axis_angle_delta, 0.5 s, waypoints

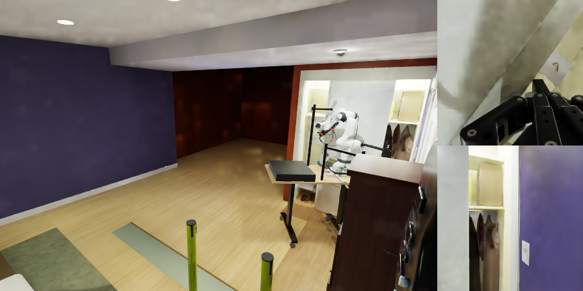R 651 46 399, 76 -51 -40, 20 77 -60, 0. Camera -2634 1396 1067, 96 5 -26, 5 -100 0

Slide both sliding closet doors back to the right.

position: -5.7 -9.2 1.6; rotation: 0.72 -0.29 -0.63 24.7
